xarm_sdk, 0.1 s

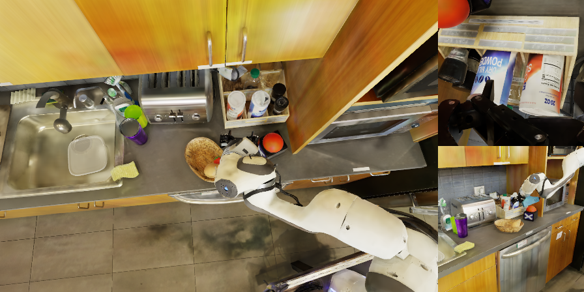R 723 235 183, 64 -44 -63, 43 88 -18, 87. Camera 435 425 1095, 28 -9 -96, -33 -95 -1
arm.set_servo_cartesian([723.4, 234.9, 182.6, -164.1, 48.7, 166.0])
arm.set_gripper_position(850)

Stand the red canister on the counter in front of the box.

arm.set_servo_cartesian([752.6, 244.0, 176.6, -170.3, 49.3, 158.4])
